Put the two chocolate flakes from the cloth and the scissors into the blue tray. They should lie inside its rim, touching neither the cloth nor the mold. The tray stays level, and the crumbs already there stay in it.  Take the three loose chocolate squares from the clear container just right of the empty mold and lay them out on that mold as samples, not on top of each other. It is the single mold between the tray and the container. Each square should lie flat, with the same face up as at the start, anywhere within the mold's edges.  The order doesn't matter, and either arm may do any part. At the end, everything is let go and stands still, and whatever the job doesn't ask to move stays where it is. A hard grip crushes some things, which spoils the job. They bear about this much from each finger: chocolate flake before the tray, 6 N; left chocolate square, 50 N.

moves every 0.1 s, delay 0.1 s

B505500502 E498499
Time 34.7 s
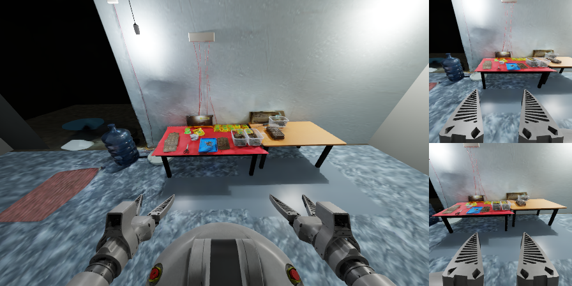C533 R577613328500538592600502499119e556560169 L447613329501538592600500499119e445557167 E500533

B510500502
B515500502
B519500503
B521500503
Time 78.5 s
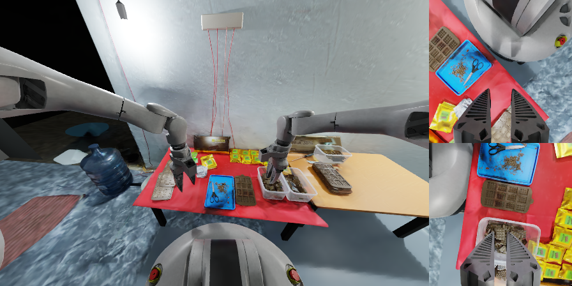C533 R574641368500600500492500600033e614535297 L461634352500600499424500435058e412496305 E500533

R501502498 L500498502
R501502498
hold
hold
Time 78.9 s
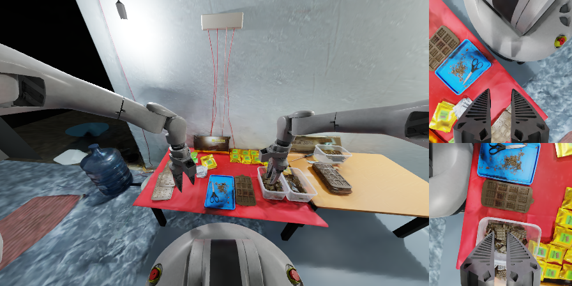C533 R574641368500600500492500600033e614535297 L461633352500600500424500435058e412495305 E500533

hold
hold
hold
R499502500
R499504500500501500500
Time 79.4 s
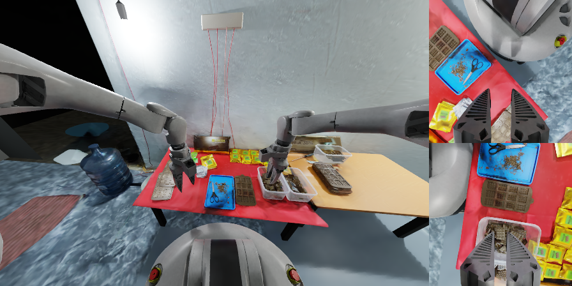C533 R574641368500600500492500600033e614535297 L461633352500600500424500435058e412495305 E500533

R500505499
R500506498
R500506498
R500506498e498495502
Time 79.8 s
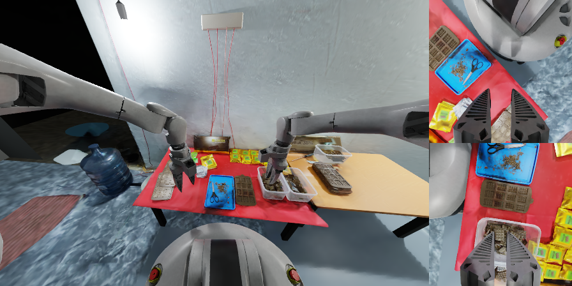C533 R574642369500600500493500600033e614535298 L461633352500600500424500435058e412495305 E500533

R500506498e498494502
R499501503
hold
hold
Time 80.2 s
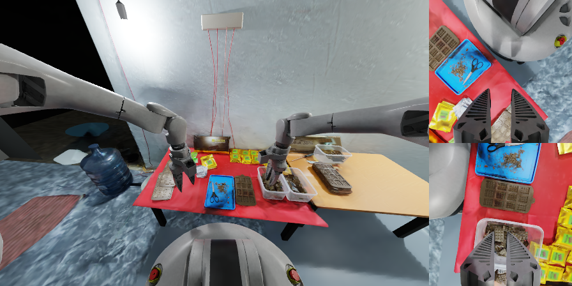C533 R574644368500600500493500600033e613534298 L461633352500600500424500435058e412495305 E500533

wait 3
R501501499
R501501499500501500495
R501501500500501500495
R501500499500500500491
R500500500500500500493
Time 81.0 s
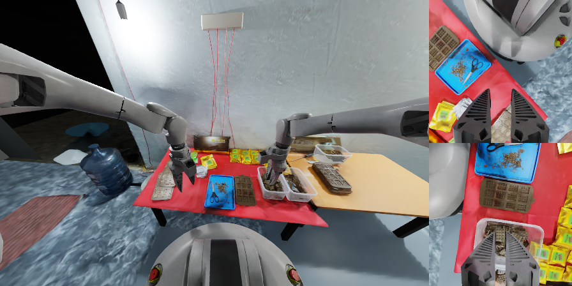C533 R574645368500600500493500600026e613534298 L461633352500600500424500435058e412495305 E500533

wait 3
R500500500500500500507
R500497500
R500494500
R496481500
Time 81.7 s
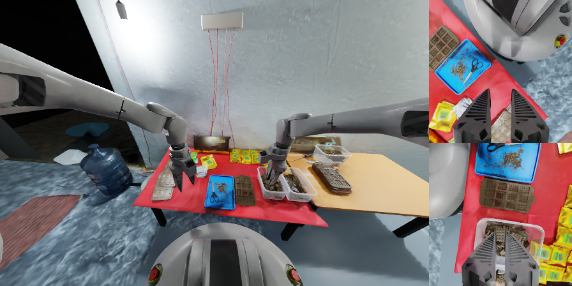C533 R574645368500600500493500600024e613534298 L461633352500600500424500435058e412495305 E500533

R493470502
R479477504501503500500
R467489504501504500500e484490516
R463496502501503500500e481493518
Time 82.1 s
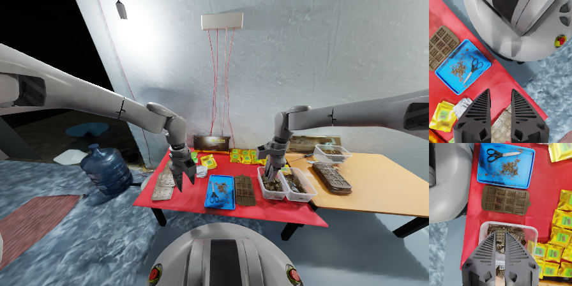C533 R568637368500600499496501600024e611531300 L461633352500600500424500435058e412495305 E500533

R465497503501503499500
R463497503500503500500
R463501500500503500500
R477501500
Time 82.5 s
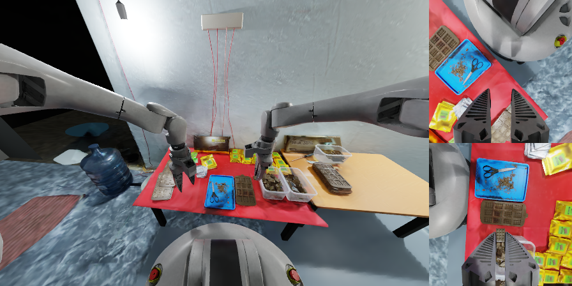C533 R554636369500600500501500600024e603530307 L461633352500600500424500435058e412495305 E500533

R479509499500502499500
R472515500500504500500
R477514499499503500500
R489522498499502500500
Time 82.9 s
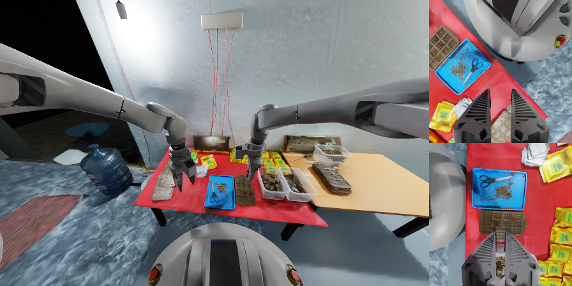C533 R544640369500600500505500600024e596533312 L461633352500600500424500435058e412495305 E500533

R494531500500502500500
R496534498499503500500
R497520497
R498516498
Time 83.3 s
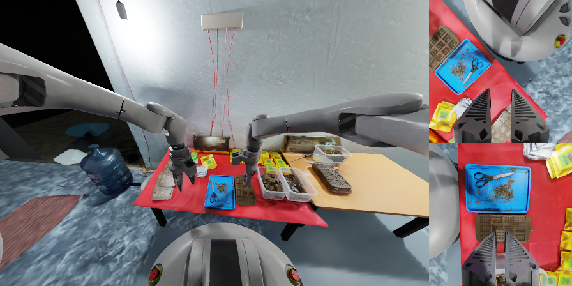C533 R542650369500600500508500600024e593540313 L461633352500600500424500435058e412495305 E500533

R498516500
R498517500
R498514501e499514498
R499511501e499513498
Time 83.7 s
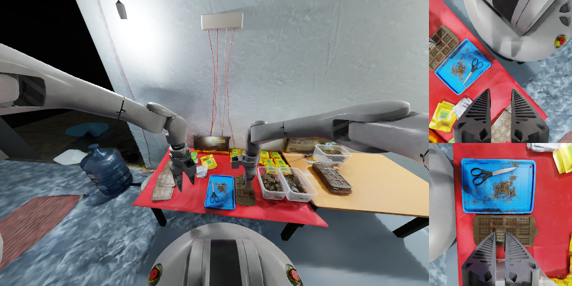C533 R541656369500600500509500600024e592544313 L461633352500600500424500435058e412495305 E500533

R501511497
R501508499
R499505501
R498504501
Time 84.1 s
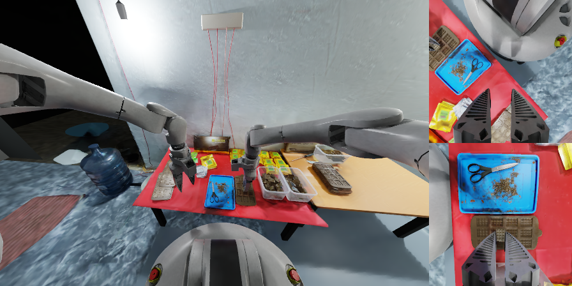C533 R542660369500600499509501600024e591548312 L461633352500600500424500435058e412495305 E500533

R499504502
R499505502
R499504502
R499502502
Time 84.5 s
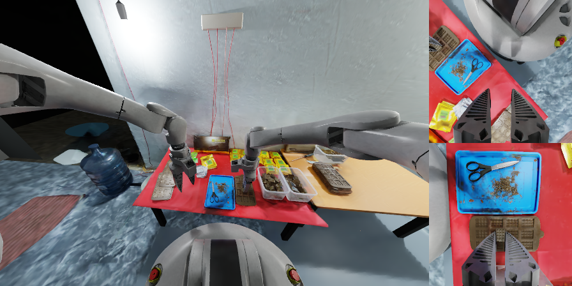C533 R542662369500600499509501600024e591549312 L461633352500600500424500435058e412495305 E500533

R499500502
R499500502
hold
R499499502
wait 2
R499499501501501500514
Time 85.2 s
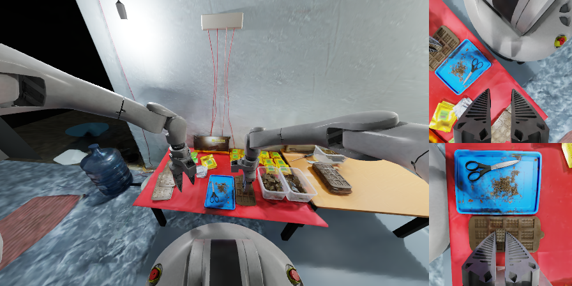C533 R541663369500600499509501600024e591549312 L461633352500600500424500435058e412495305 E500533

R499500500501501500510
R501501497499500500505
R501500498
hold
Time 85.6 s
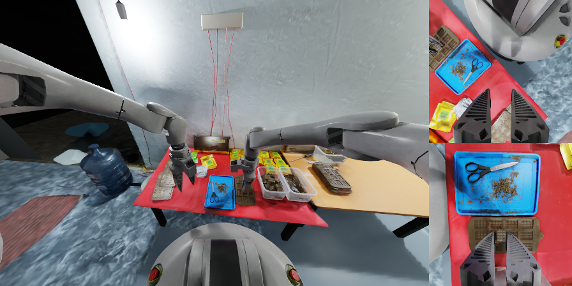C533 R541663369500600500509500600034e591549312 L461633352500600500424500435058e412495305 E500533

hold
R501486500
R501473500501498500500
R501459501501491500500
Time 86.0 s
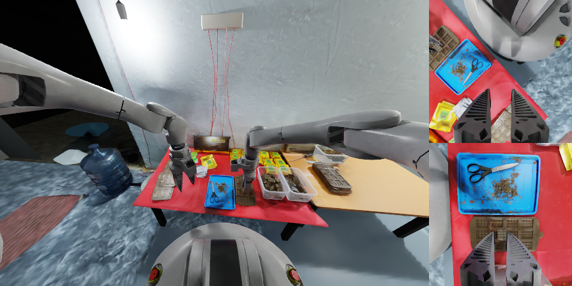C533 R541660369500600500508500600034e591547312 L461633352500600500424500435058e412495305 E500533

R501451502500485500500
R502450506501483500500
R505455507502482500500
R513470508501481501500
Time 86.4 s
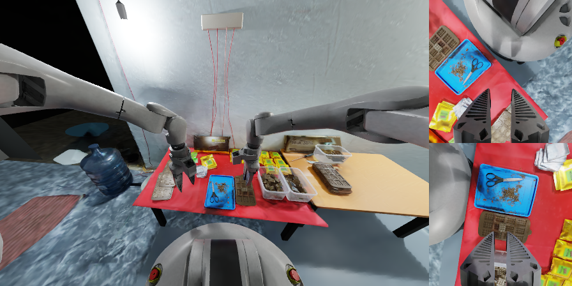C533 R542643368501600500488501599034e596535312 L461633352500600500424500435058e412495305 E500533

R519482509500481501500
R524492509500482500500
R525496509501482500500
R526498508500482500500
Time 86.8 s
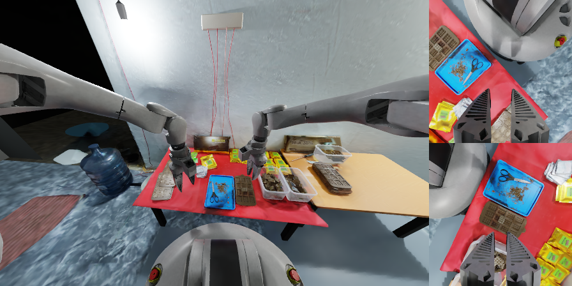C533 R549637371500600500461500592034e602530308 L461633352500600500424500435058e412495305 E500533

R527498508500482500500
R527498509500482500500e507492495
R527498508500482500500e504491496
R524494512501481501500
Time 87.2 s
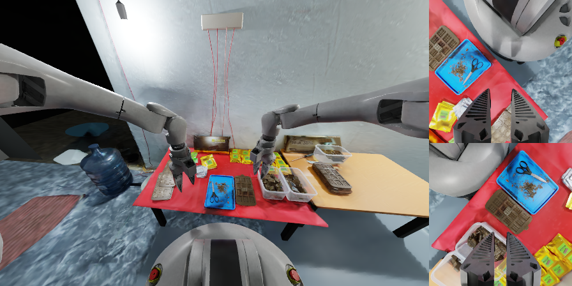C533 R560638374500600500439501579034e605529306 L461633352500600500424500435058e412495305 E500533

R525496511501481500500
R527499508500482500500
R526502506499482500500
R516503503499490500500
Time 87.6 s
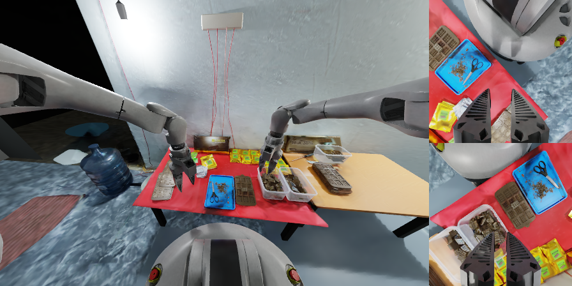C533 R570636378500600501420500560034e606529305 L461633352500600500424500435058e412495305 E500533

R509507502500492500500e495499504
R510510504500491500500e494500505
R509504504500493500500
R503508501500497500500
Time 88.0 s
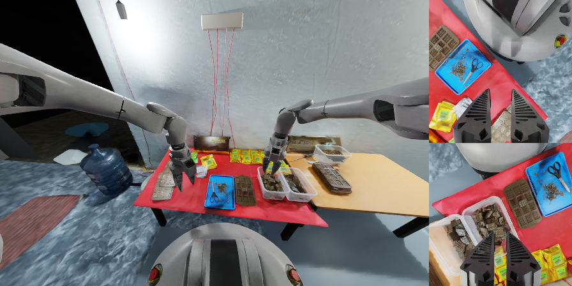C533 R575638380500600501413500550034e604530306 L461633352500600500424500435058e412495305 E500533

R501512499
R501512498
R502510499
R502509499
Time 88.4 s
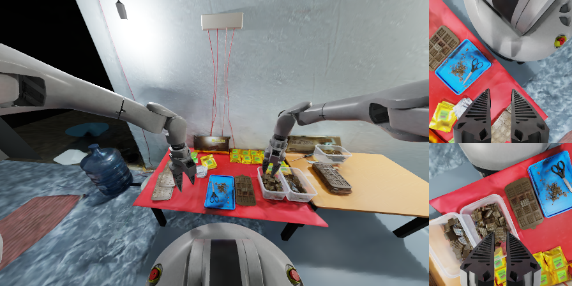C533 R575642380500600501412499548034e604532307 L461633352500600500424500435058e412495305 E500533

R501508499
R501507499
R502507499
R502507499
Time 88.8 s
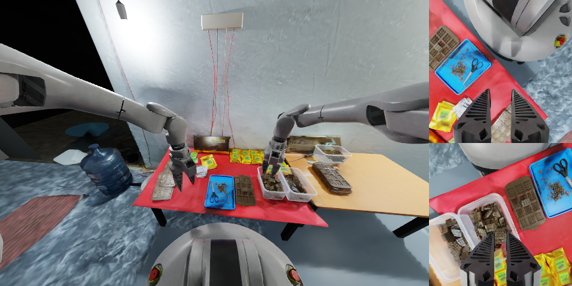C533 R575644380500600501412499548034e603533307 L461633352500600500424500435058e412495305 E500533

R502506499
R502504499
R501502500
R501502500
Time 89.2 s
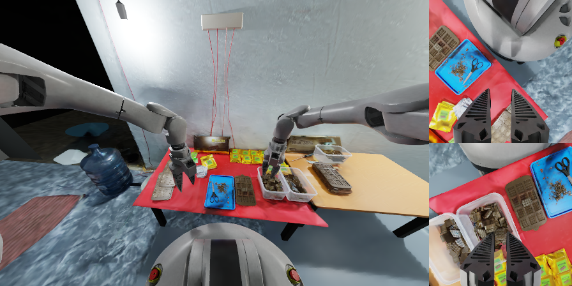C533 R576645380500600501412499548034e603533307 L461633352500600500424500435058e412495305 E500533

R501502499
hold
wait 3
R501502499500498500500
R501504499500497500500
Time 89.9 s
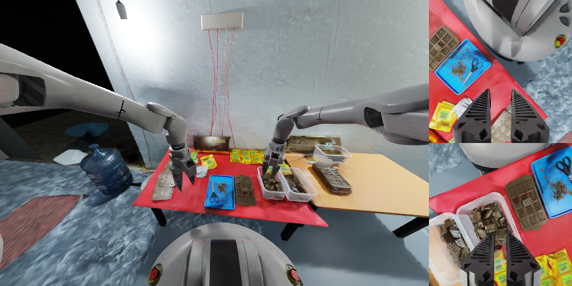C533 R576646380500600501412500548034e603534307 L461633352500600500424500435058e412495305 E500533

R501503498
R500503499
R500503499
R500503499
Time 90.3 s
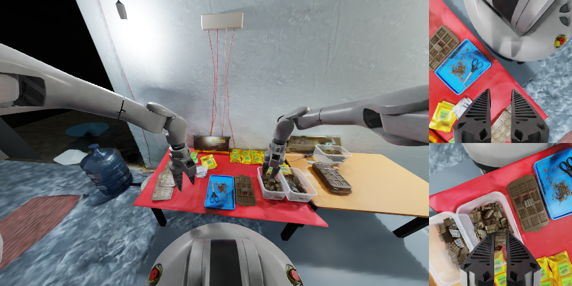C533 R576647379500600501411500546034e603534307 L461633352500600500424500435058e412495305 E500533

R500503500
R500502500
hold
hold
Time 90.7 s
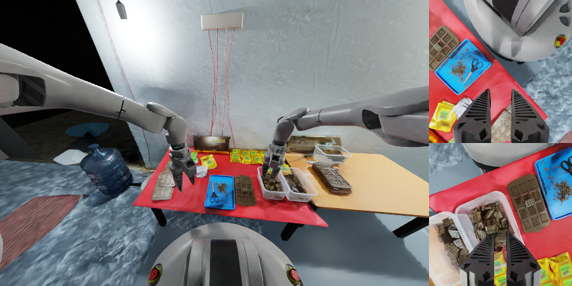C533 R576648379500600501411500546034e603535307 L461633352500600500424500435059e412495305 E500533

hold
R500500500500499500495
R500500500500499500495
R500500500500500500491
R500500500500500500492
hold
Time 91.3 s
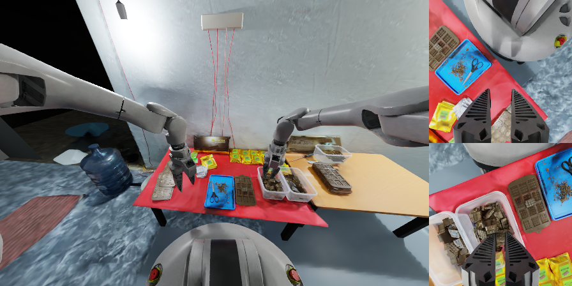C533 R577648379500600501411500545024e603535307 L461633352500600500424500435058e412495305 E500533

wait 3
R500497500
R500494500
R499480500500500500495
R499467501500500500506
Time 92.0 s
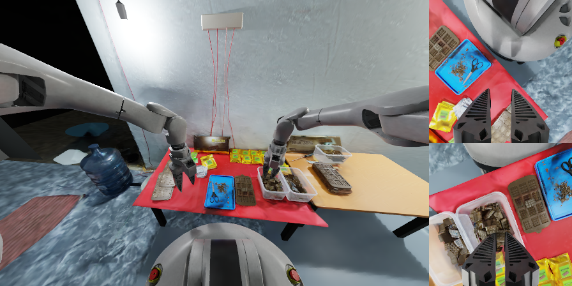C533 R576647379500600500411500545023e603534307 L461633352500600500424500435059e412495305 E500533

R493469503500505500500
R485477504501509500500
R477487506501514500500
R471493506501518500500
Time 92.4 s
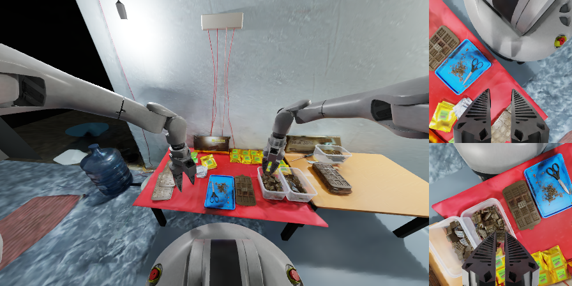C533 R572638379500600499415500553023e603529307 L461633352500600500424500435059e412495305 E500533

R468496506501518500500
R467496505500518500500
R468496505500518499500
R468497504500518499500e481491511
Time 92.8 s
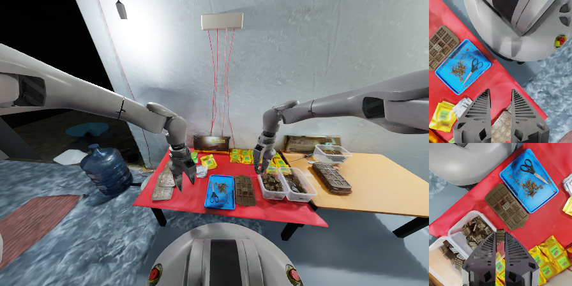C533 R560637381500600500432500574023e600528310 L461633352500600500424500435059e412495305 E500533

R467499502500518500500e480492511
R468497506501518500500
R473506505501518500500
R477517503500518499500
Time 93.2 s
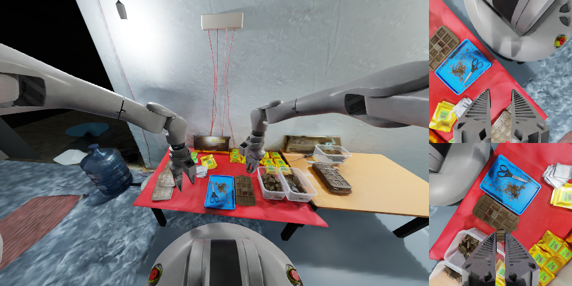C533 R548637382500600500454500589023e592527314 L461633352500600500424500435059e412495305 E500533

R487528501500517499500
R493534500500514500500
R497533498500512500500
R497519498500507500500
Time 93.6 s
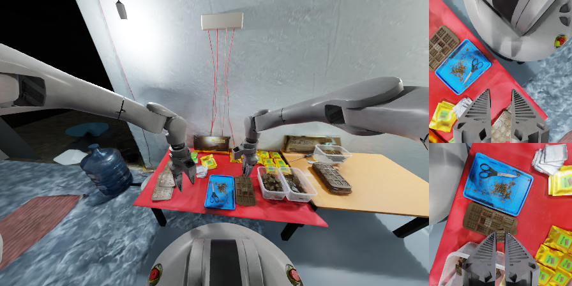C533 R543648383501600500475500597023e586533316 L461633352500600500424500435059e412495305 E500533

R498515499500504501500
R498516501500503501500
R499517499
R497514499500502500500
